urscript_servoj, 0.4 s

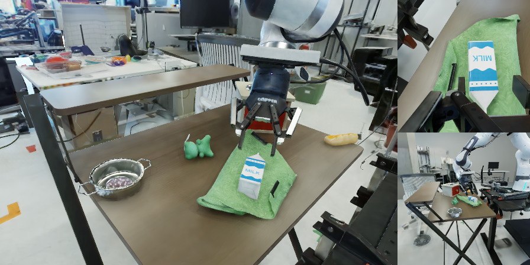R joints -4 40 0 -107 35 116 31, 521 86 70, -34 55 -76, 85 52 0, 60. Camera 280 442 312, 68 -57 -46, -62 -78 5
servoj([-0.0702, 0.6946, 0.0026, -1.8646, 0.6069, 2.0304, 0.5442])
rq_move(81)

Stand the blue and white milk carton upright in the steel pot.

servoj([-0.0545, 0.7256, 0.0075, -1.8727, 0.6318, 2.0733, 0.5351])
rq_move(80)
